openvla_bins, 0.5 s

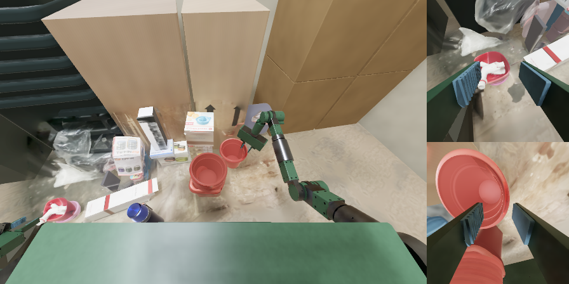R 199 40 896, -11 54 83, 78 56 -26, 42. L -837 359 658, -2 -18 98, 99 11 4, 54. Base. Camera 972, -1 -62 -79

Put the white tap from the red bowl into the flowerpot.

128 128 128 128 128 128 123 77 164 115 115 149 120 159 128 128 128
